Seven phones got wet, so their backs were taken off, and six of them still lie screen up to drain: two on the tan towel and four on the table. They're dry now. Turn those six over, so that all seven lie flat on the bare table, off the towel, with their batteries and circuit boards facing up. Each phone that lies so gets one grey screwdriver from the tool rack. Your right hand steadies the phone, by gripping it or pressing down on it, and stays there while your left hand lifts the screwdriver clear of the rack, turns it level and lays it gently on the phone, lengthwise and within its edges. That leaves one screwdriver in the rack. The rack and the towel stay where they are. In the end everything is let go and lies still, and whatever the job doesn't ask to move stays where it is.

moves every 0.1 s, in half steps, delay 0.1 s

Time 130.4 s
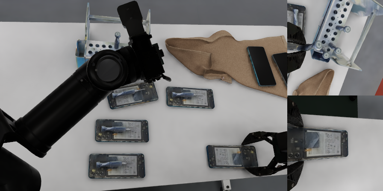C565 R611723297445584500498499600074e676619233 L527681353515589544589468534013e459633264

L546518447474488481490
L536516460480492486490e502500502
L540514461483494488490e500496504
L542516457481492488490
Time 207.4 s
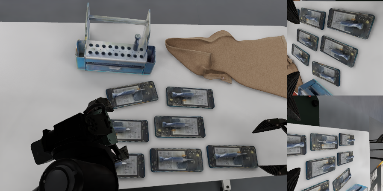C565 R602693295417555497496500600095e673629218 L510681304542584533459485590094e445649221

R516492502 L487492506502494500500
R514492502 L487496506500494500500
R516494502 L487496506500492500500
R514494502 L487494506502494498500
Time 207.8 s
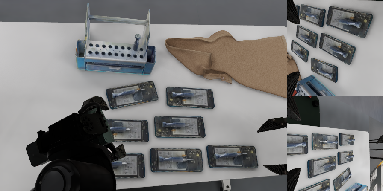C565 R604691296417555497496500600095e674628218 L507681305541584535455485588094e444648220

R508498501 L492494505
R504498500 Le494494503
Le493492507
hold
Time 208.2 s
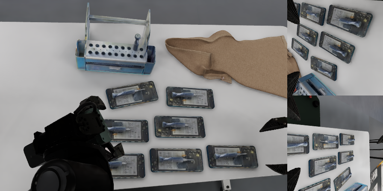C565 R605691296417555497497500600095e674627218 L506680305541584536454485587094e444648220

hold
hold
hold
hold
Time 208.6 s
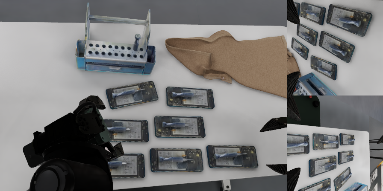C565 R605691296417555497497500600095e674627218 L506680305541583537454484587094e444648220

hold
hold
hold
hold
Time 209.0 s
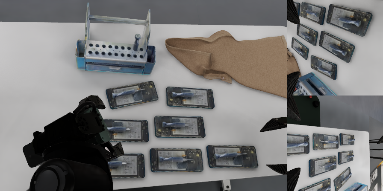C565 R605691296417555497497500600095e674627218 L506680305541583537454484587094e444648220

hold
hold
hold
hold
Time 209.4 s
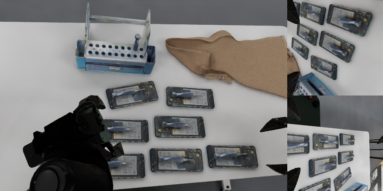C565 R605691296417555497497500600095e674627218 L506680305541583537454484587094e444647220

done
